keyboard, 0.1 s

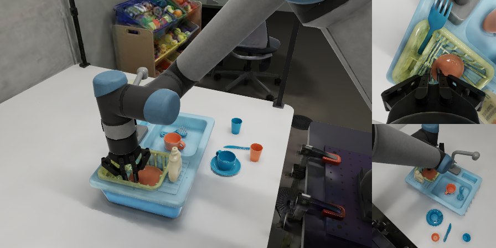R -155 564 525, 5 100 -6, 96 -3 29, 16. Camera 642, 0 59 81, 100 0 0

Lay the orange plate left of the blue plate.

-
